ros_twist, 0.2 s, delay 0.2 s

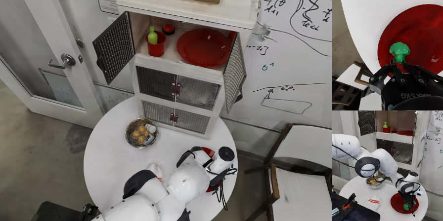R 564 -390 39, 3 -2 -100, 62 78 0, 27. Camera 162 -232 1224, 52 14 -84, 27 -96 0

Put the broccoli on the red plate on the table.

twist: {linear: {x: 0.000, y: 0.004, z: 0.002}, angular: {x: 0.00, y: 0.00, z: 0.00}}
gripper: {position: 0.004}
